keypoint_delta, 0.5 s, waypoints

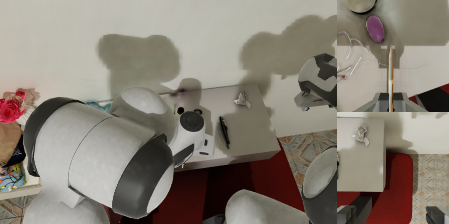R 486 692 374, 0 100 -1, 99 0 14, 78. L 66 899 284, 0 100 0, 98 0 -21, 4. Camera 947, 0 89 45, 100 0 0

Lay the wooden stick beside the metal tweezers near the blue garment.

R500500500496500500505500501 L491472500495501500504501498
